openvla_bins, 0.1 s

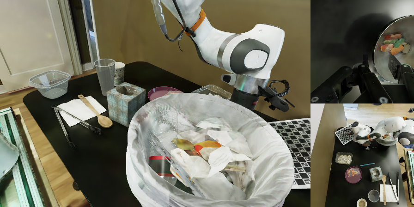R 257 111 617, -12 90 41, -33 36 -87, 34. Camera 498, 5 -83 -56

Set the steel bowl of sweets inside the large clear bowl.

128 130 129 128 128 128 101
